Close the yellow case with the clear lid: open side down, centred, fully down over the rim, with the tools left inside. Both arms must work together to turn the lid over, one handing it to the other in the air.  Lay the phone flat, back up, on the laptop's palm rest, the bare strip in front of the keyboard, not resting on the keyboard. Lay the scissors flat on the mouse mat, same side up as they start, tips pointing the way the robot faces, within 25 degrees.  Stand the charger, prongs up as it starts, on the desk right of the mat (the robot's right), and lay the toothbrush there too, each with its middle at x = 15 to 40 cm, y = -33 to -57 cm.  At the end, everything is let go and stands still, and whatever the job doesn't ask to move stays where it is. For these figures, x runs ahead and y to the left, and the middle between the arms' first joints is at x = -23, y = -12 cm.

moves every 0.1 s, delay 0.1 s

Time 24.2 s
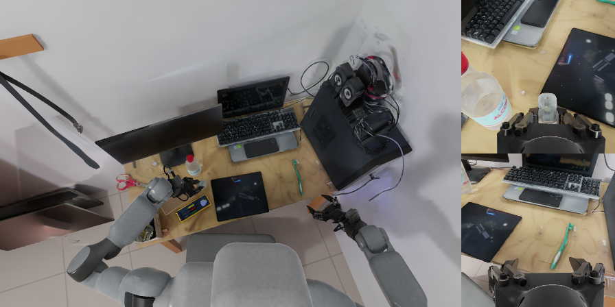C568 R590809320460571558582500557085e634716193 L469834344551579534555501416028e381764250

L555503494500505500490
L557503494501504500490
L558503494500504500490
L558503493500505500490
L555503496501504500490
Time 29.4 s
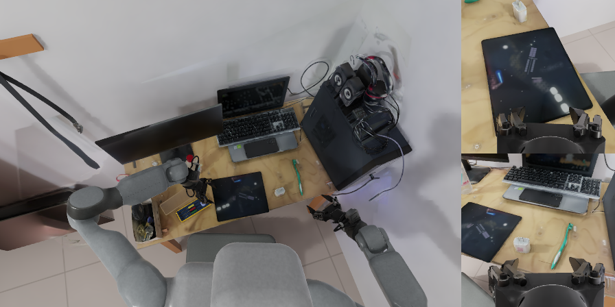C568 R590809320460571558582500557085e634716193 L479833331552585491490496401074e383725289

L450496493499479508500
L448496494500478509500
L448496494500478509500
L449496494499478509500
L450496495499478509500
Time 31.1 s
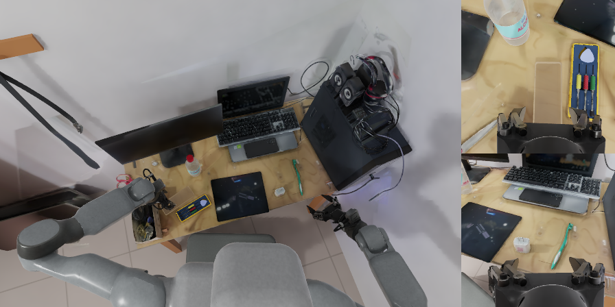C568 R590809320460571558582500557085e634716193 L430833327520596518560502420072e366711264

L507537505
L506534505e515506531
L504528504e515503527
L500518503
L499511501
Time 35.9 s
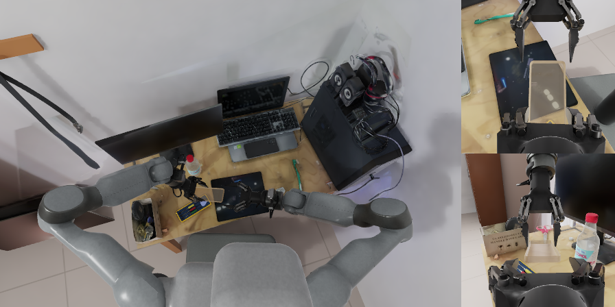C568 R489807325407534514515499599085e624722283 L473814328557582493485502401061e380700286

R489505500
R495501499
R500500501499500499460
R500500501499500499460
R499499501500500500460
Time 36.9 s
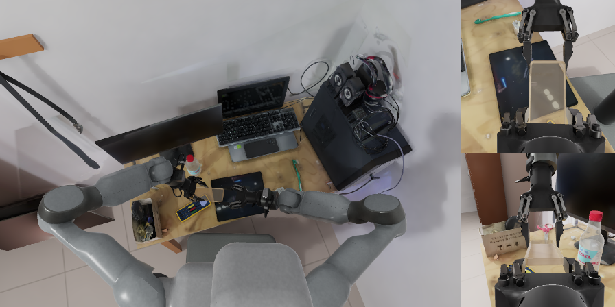C568 R485808325407535514515500599061e621723286 L473814328557582493485502401062e380700286

L500500499500500500525
L500500499500500500508
hold
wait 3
R501500500510497499490
R501500500521493497490
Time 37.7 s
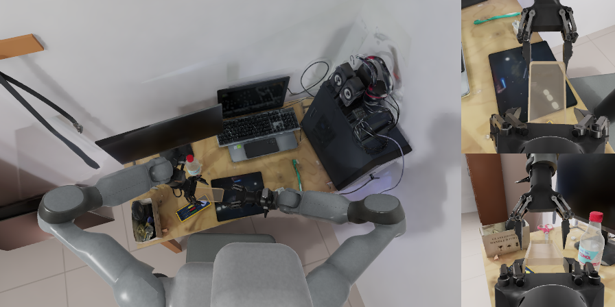C568 R485808325407535514514496599061e621723286 L473814328557582492485502401088e380700286

R501502498531488495490
R500501499538485494490
R500501500541484493490
R500501500542484493490
R500501500542484494490
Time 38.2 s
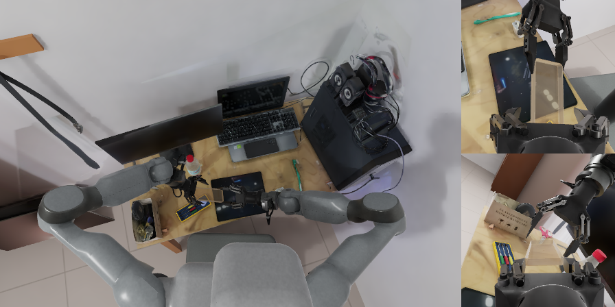C568 R485808324407535514487436575061e620722287 L473814328557582493485502401088e380700286

R501502500542484494490
R501502500543485493490
R501501500543485493490
R500501498542484493490
R500501498542484493490
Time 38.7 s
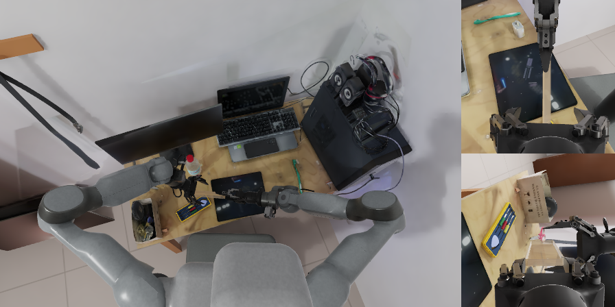C568 R485809324408535516464407498061e619721289 L473814328557582493485502401088e380700286

R500501499542483493490
R500502499542483493490
R500502500542484493490
R501503499542484493490
R501502500541485493490
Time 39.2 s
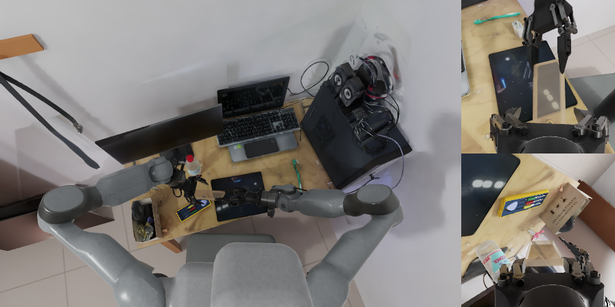C568 R486810324407534516467446423061e615716293 L473814328557582493485502401088e380700286

R501502500540485493490
R500502499530488494490
R500502499521492496490e504503497
R500501499511496498490e508508493
R501500502
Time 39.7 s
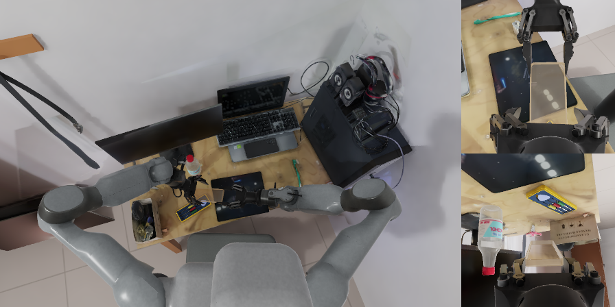C568 R486810324407534515484500401061e612712296 L473814328557582493485502401088e380700286

hold
hold
R501502500
R501502500
R501501500
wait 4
L500502501
L499503502
Re506507494 L499502501500500500460
Re506507494 L500501500500500500460
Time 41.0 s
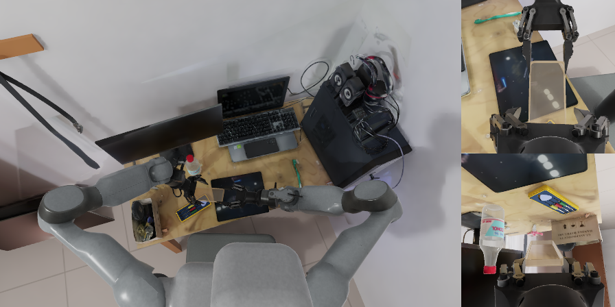C568 R486810325407534516484501401061e613714295 L472814328557582493485502401083e380700286

L500501500500500500460
L500501500500500500460
L500501500500500500460
L500501500500500500460
R500500500500500500520
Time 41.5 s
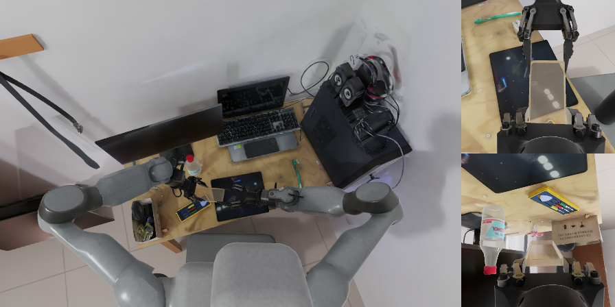C568 R486811325407534516484501401061e614715294 L472814328557582493485502401060e380700286

R500500500500500500520
R500500500500500500517
R501501500500500500505
hold
hold
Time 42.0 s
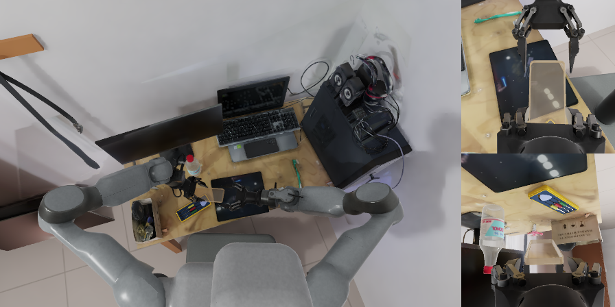C568 R486810324407534516484501401079e615715293 L472815328557582493485502401060e380700286

hold
R511496498
R521492497
R535487497 L496504499499495502490
R544484497e536492457 L492509497498491505490
R550482498e539494448 L488515492496486509490
R552480500 L486519491496482511490
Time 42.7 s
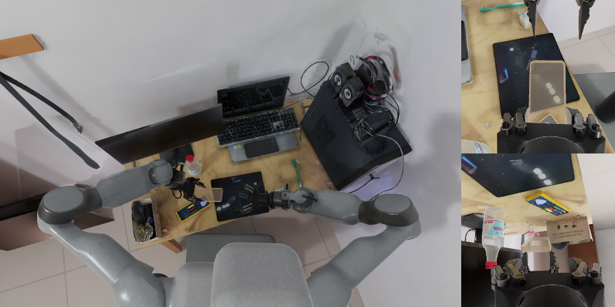C568 R500806320407534513486500401079e625712281 L470818328552585497495500400060e379701285

R550480499 L485520489496480511490e494509494
R548482499 L484521487495480511490e496511496
R537485500 L486519488495480511490
R528488502 L486519490496480511490
R515494502 L487521490496483510490
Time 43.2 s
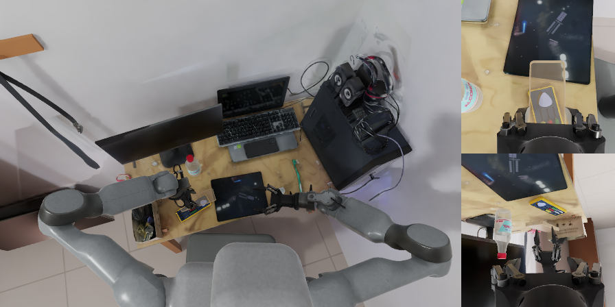C568 R522797318407534515485500401079e637709259 L460829324531595507534496406060e378704285

R506498503 L488522490496485509490e511504514
Re502505495 L493522494498490506490e514500518
Re502505495 L494523497499495504490
L496523498499498502490
L499521498
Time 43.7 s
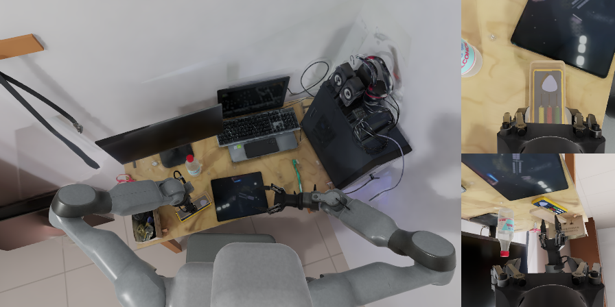C568 R524796318407534516484501401079e638710254 L456840321518598508553497415060e383708290

L499512500e510497511
L498504500e508492508
L497499501
L498500501
hold
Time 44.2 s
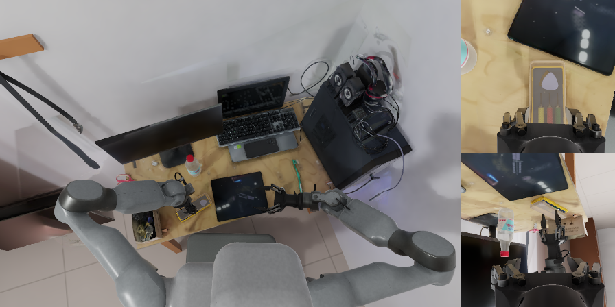C568 R524796318407534516484501401079e638710254 L456844321518598508552497415060e386708294

hold
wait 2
L500502500500499500509
L500504500
L499505499e511491510
L498505499e514487512
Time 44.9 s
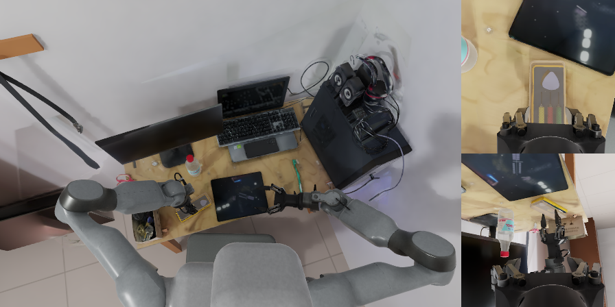C568 R524796318407534516484501401079e638710254 L456845321518598508553497415061e386708294

L493502499
L492501497
L496501496e507491505
L499502494e511489509
L500502494
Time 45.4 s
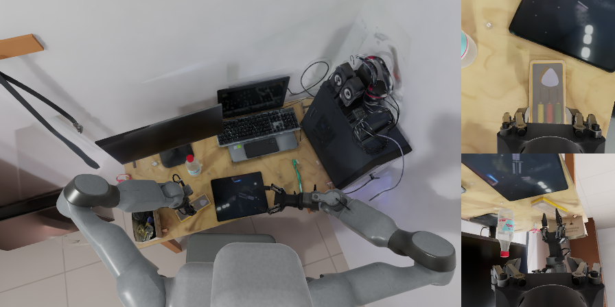C568 R524796318407534516484501401079e638710254 L454846320518598508554497416061e390704297

L501501493
L501501495501500501500
L501502496e510494507
L501502496501500501500e512493509
L500502497
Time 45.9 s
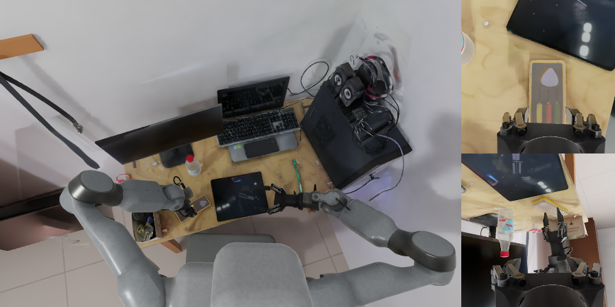C568 R524796318407534516484501401079e638710254 L454847319517598510554499416061e393702300

L500502496501500501500
L500502497
L500502497e506497504
L500501497e506497504
L499501497
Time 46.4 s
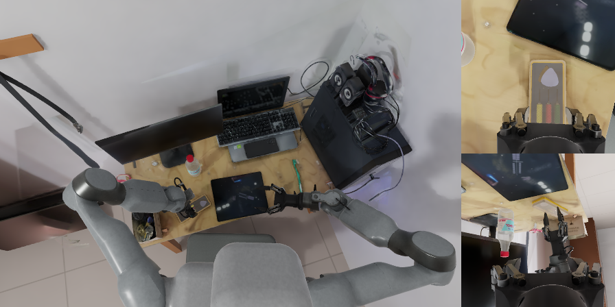C568 R524796318407534516484501401079e638710254 L454847319516598512554502416061e396701301

L499501497
L500501497
L500501498
L500501498
L500501498
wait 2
R510500498 L500500498500500500517
R521499497 L500500498500500500517
R536499498 L499486502501501500512
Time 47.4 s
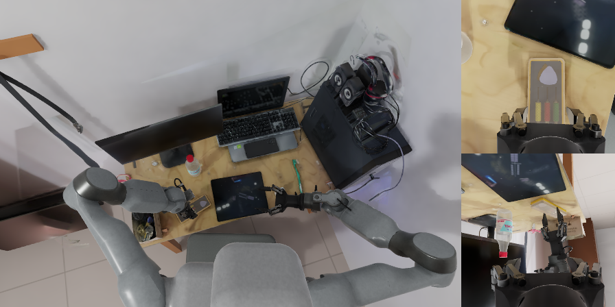C568 R527796317407534515485500401079e639710251 L454848318516598511554501416070e396699301

R545499498 L498472505
R550500498 L481468513501506502460e496465488
R551499498 L464471518500511504460e499462487
R549499498 L449481527501514506471
R547498499 L446490530501515506490
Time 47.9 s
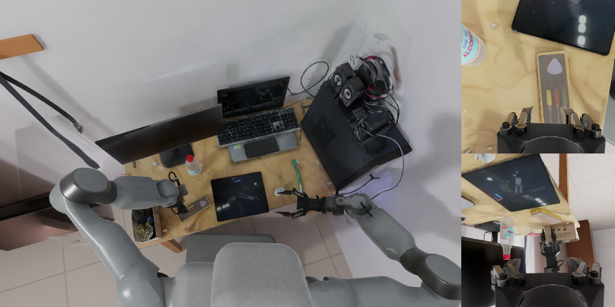C568 R549797313407534514485500401079e641713237 L445836321514599508542502409042e395688297

R537498501 L443494530500514506500
R528498502 L443494530501515506500
R513498501 L443494531501515506500e497495495
R504498503 L444493529500515506500e495499495
R499498502 L444493531501514505500
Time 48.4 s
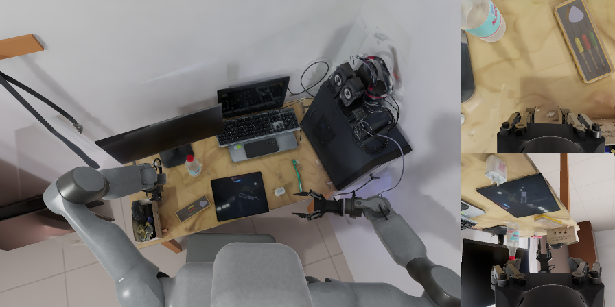C568 R563797312407534515484500401079e642714230 L417834333506600503513502401037e396682295

R499498501 L444493530501515505500
R499498501 L444494528501515506500
R499498501 L445494528501514506500e494508499
R499498501 L456495522500511504500e491510496
L468496518501507503500
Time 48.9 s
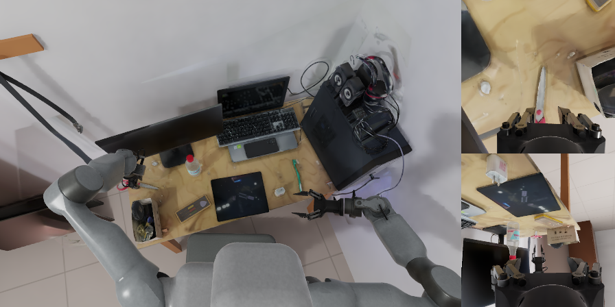C568 R563796312407534516484501401079e642714230 L390831345497600502485501401037e395683296

L486497512501504501500
L496498506
L500499503
L500499502
L500498502
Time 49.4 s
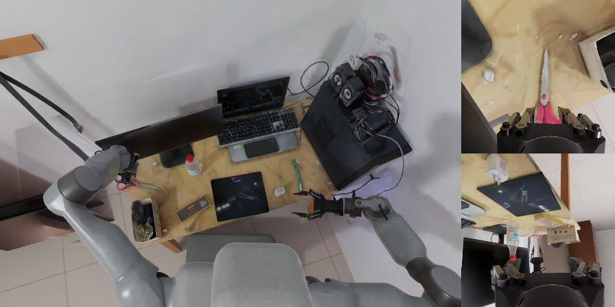C568 R563796313407534516484501401079e642714230 L384831349496600502480501402037e394686296

L500498502
L501499502
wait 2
L500510501
L501521501500501500500
L502532499500502501500
L502537501500503501500
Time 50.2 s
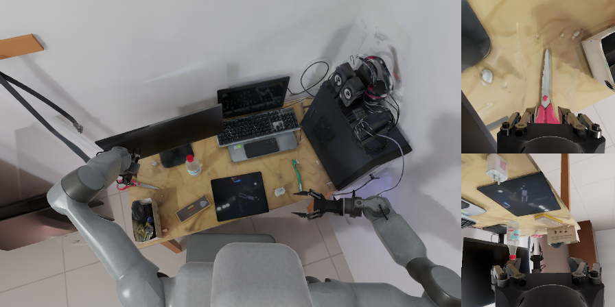C568 R563796313407534516484501401079e642714230 L385836349496600503479502402037e394689297

L501533500e499529507
L499527501e497526503
L499517502
L499511501
L500504501501500500462
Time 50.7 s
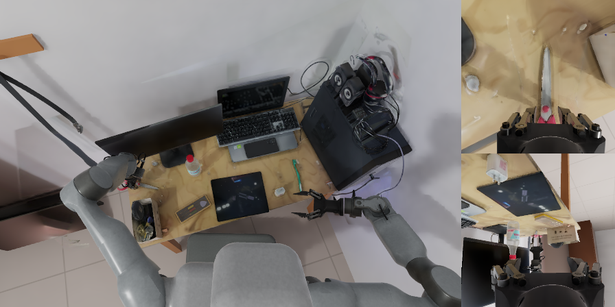C568 R563796313407534516484501401079e642714230 L385849349495600502477501403037e395701301

L501502500500500500462
L501501500500500500475
L500500500500500500482
L500500500500500500482
L501500500500500500482
L501490499
L501480500
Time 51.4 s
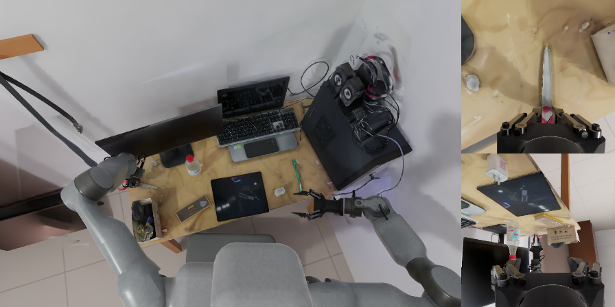C568 R563796313407534516484501401079e642714230 L385849349495600503477502403019e395701301

L500476500
L500478498
L500488498
L500496499e495499496
L499500497e496502497
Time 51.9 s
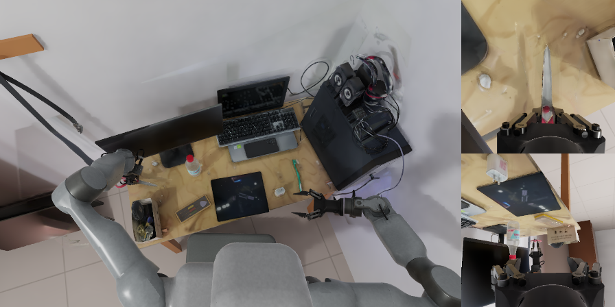C568 R563796313407534516484501401079e642714230 L385840350495600503477502403019e393694298

hold
hold
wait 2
L513498499500498499490
L526496499500496499490
L544493499500495499490
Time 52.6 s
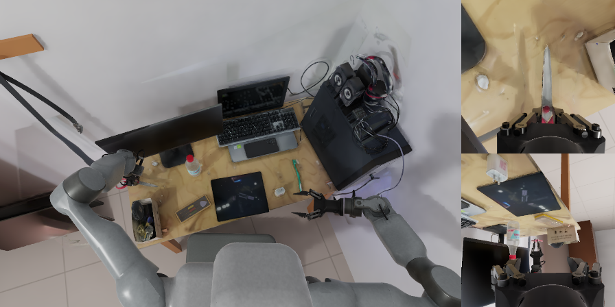C568 R563796313407534516484501401079e642714230 L388840349495600503479502402019e393693298

L555491499500493498490
L561491497500491498490e503498502
L559492496500489499490e501502502
L562494495500486497490
L560496494500484498490
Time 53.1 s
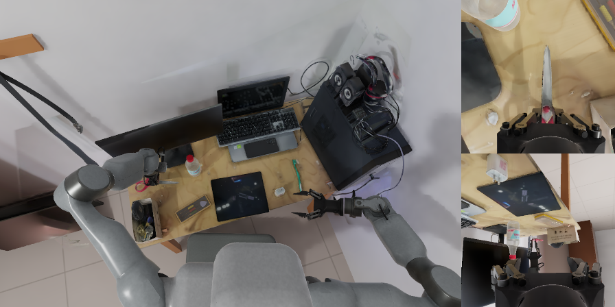C568 R563796313407534516484501401079e642714230 L414836348496600503499503400019e396692300

L560497494500481499490
L560498493500478498490
L557500492500476498490
L553502492500475499490
L550502493500476500490e549485524
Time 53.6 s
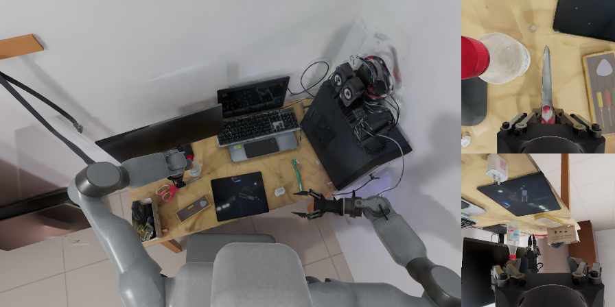C568 R563796313407534516484501401079e642714230 L444835344498600501541502409019e402696305

L544501494500476501490e544489519
L541501494500475501490
L543502493500474500490
L548503493500475500490e530504511
L549502495501475500490e532504511
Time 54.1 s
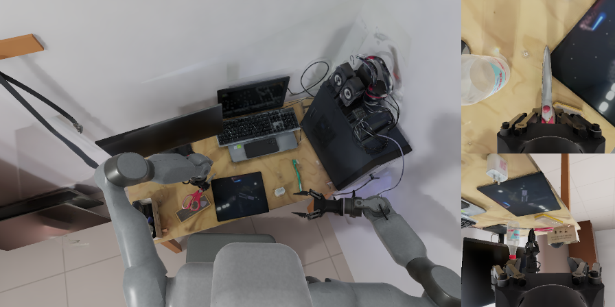C568 R563796313407534516484501401079e642714230 L468836339497600499580502440019e419695313

L546502496501475500490
L546503494500475499490
L542508496500481500490e507532506
L537513498501486500490e491553503
L531519497500490498490
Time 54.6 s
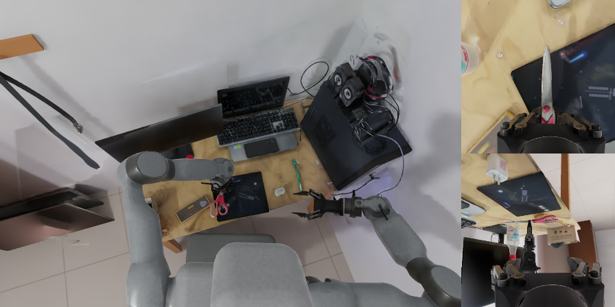C568 R563796313407534516484501401079e642714230 L490839336496600500597504477019e431704317

L527520497499494498490
L520520502e506537499
L517520502e501541497
L510512500
L504503501
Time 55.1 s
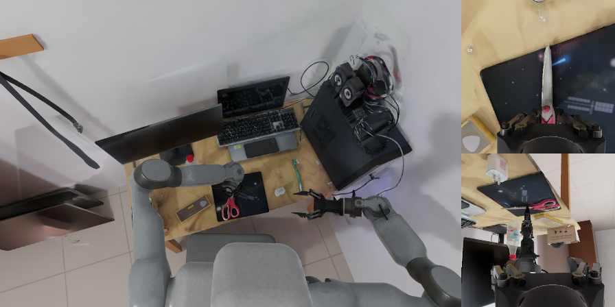C568 R563796313407534516484501401079e642714230 L500848335497600499599502485019e431723317

L502501501
L502501501
L502501501
L502501501
L502500501
L502500501
L502501501500500499524
L502501501500500499524
L502500500500500500519
L501500501500500500505
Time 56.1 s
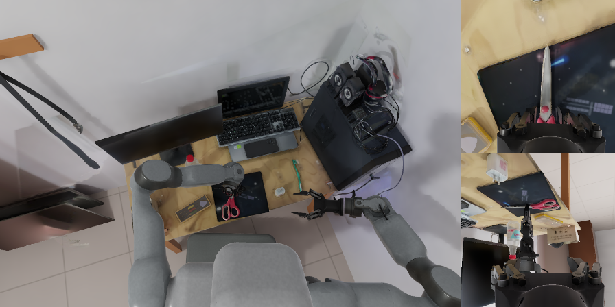C568 R563796313407534516484501401079e642714230 L501849335498600498599502485039e431724317

L501500501
hold
hold
L500489499
L499479499
L492467499504500500500e469499492
